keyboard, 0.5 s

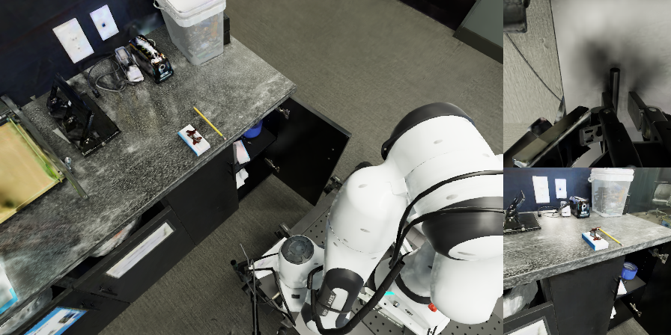R 125 1042 100, 6 98 -17, 76 7 65, 22. Camera 1334, 0 89 46, 100 0 0

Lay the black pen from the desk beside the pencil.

-
